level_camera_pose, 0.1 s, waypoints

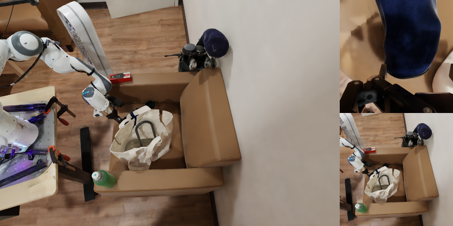R -319 1186 521, 36 92 -14, 73 -37 -58, 88. Camera 1054, 0 89 45, 100 0 0
R420796380536592486573463442088

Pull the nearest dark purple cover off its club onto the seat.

R417779381536592486573463443088
